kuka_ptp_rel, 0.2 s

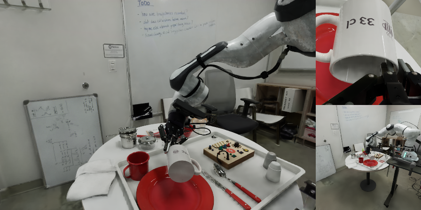R joints -23 74 38 -76 7 103 13, 547 219 140, -57 64 -51, 41 76 50, 7. Camera 127 485 445, 85 -46 -26, -48 -87 -3

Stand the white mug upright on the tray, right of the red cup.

PTP_REL {A1 0.20, A2 -0.05, A3 -0.24, A4 0.08, A5 0.29, A6 -0.01, A7 -0.16}
GRIP(0.0)
